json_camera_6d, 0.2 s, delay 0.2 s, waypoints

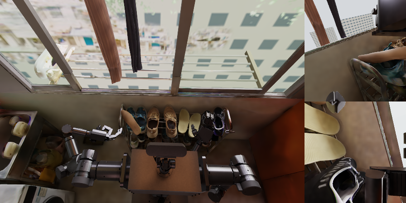R 382 167 1276, -6 -42 91, -83 53 19, 124, tips -60 -28 152, -103 -169 146, -78 -189 142, -5 -90 64. L -351 202 1270, 3 -57 82, 100 -1 -4, 129, tips -62 47 147, -95 192 126, -74 219 119, -11 105 32. Camera 1354, -2 -54 -84
{"right": {"position": [0.382, 0.167, 1.276], "rotation": [0.562, 0.736, 0.377, -0.825, 0.531, 0.192], "gripper": 0.124, "thumb": [-0.060, -0.028, 0.152], "index": [-0.103, -0.169, 0.146], "middle": [-0.078, -0.189, 0.142], "ring": [-0.005, -0.090, 0.064]}, "left": {"position": [-0.351, 0.202, 1.270], "rotation": [-0.036, -0.822, -0.568, 0.999, -0.014, -0.043], "gripper": 0.129, "thumb": [-0.062, 0.047, 0.147], "index": [-0.095, 0.192, 0.126], "middle": [-0.074, 0.219, 0.119], "ring": [-0.011, 0.105, 0.032]}}

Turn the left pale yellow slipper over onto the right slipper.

{"right": {"position": [0.276, 0.239, 1.360], "rotation": [0.972, 0.233, -0.022, -0.221, 0.946, 0.238], "gripper": 0.124, "thumb": [-0.060, -0.028, 0.152], "index": [-0.103, -0.169, 0.146], "middle": [-0.078, -0.189, 0.142], "ring": [-0.005, -0.090, 0.064]}, "left": {"position": [-0.352, 0.201, 1.270], "rotation": [-0.036, -0.822, -0.569, 0.999, -0.015, -0.043], "gripper": 0.129, "thumb": [-0.062, 0.047, 0.147], "index": [-0.095, 0.192, 0.126], "middle": [-0.074, 0.219, 0.119], "ring": [-0.011, 0.105, 0.032]}}
